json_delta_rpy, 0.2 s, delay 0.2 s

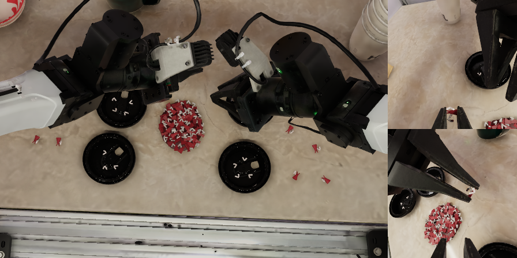R 250 -53 94, 25 73 -64, 73 -57 -38, 20. L 300 -7 92, 27 -80 -53, -96 -18 -21, 13. Camera 1 6 860, 24 -2 -97, -1 -100 1

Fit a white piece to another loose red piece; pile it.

{"right": {"position": {"x": -24.7, "y": -9.1, "z": -3.4}, "rotation": {"roll": -9.1, "pitch": 0.0, "yaw": 7.6}}, "left": {"position": {"x": -9.5, "y": 0.5, "z": 0.1}, "rotation": {"roll": 4.7, "pitch": 10.9, "yaw": 11.4}, "grip": 0.10}}
